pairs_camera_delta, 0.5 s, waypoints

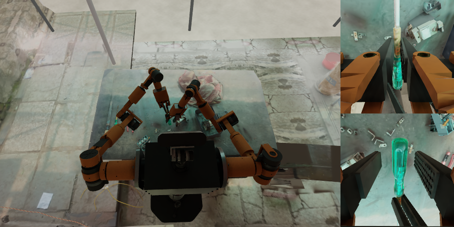R 1 49 1270, -32 49 81, -93 2 -38, 44. L -23 -18 1309, 24 69 68, 96 -26 -7, 8. Camera 1322, -1 -46 -89

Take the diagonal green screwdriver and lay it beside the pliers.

R: position x=+8 y=-12 z=-22 rotation rx=+0.0 ry=-0.4 rz=+0.2 grip=+1 | L: position x=+0 y=+0 z=+0 rotation rx=-0.1 ry=-0.2 rz=-0.2 grip=-8
